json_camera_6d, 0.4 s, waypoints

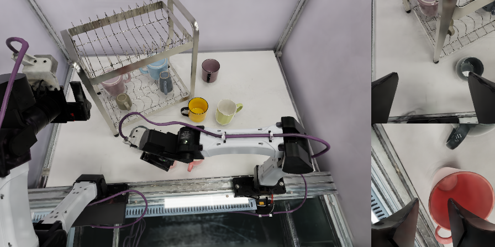R -88 123 739, -50 19 85, 34 -86 39, 38. L -320 -56 583, 0 -50 86, 100 1 0, 89. Camera 857, 0 -47 -88
{"right": {"position": [-0.088, 0.123, 0.739], "rotation": [-0.798, -0.479, -0.365, 0.338, -0.858, 0.387], "gripper": 0.038}, "left": {"position": [-0.320, -0.056, 0.583], "rotation": [0.008, -0.864, -0.503, 1.000, 0.007, 0.005], "gripper": 0.089}}

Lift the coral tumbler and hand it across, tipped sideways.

{"right": {"position": [-0.087, 0.141, 0.770], "rotation": [-0.794, -0.490, -0.360, 0.346, -0.851, 0.396], "gripper": 0.038}, "left": {"position": [-0.321, -0.055, 0.584], "rotation": [0.005, -0.868, -0.497, 1.000, 0.001, 0.009], "gripper": 0.090}}
